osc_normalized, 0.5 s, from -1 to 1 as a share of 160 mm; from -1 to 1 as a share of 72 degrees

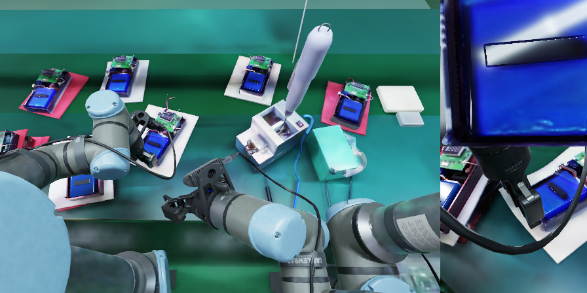R 240 102 189, 43 62 -66, 62 -73 -28, 88. L 383 271 27, -1 0 -100, -42 -91 0, 59. Camera 71 -3 745, 46 2 -89, 2 -100 -1

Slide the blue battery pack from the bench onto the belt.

[0.000, 0.000, 0.000, 0.000, 0.000, 0.000, -0.99, 0.479, -0.231, -0.002, 0.001, -0.001, 0.026, -0.35]
